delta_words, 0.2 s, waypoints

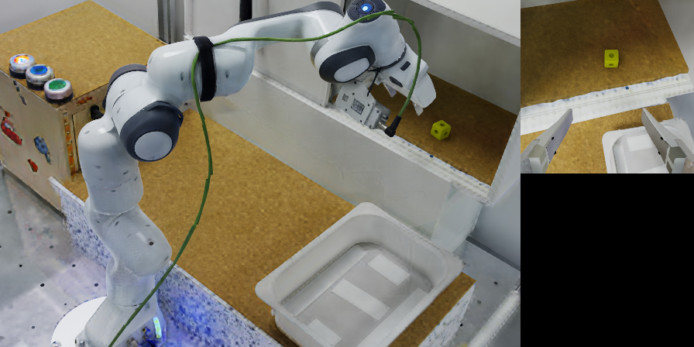R 369 886 1291, 44 84 32, 59 0 -81, 79. Camera 1279, 3 65 76, 100 -5 0

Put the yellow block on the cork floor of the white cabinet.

R left 3 down 2 near 1 tipaway 0 open 1
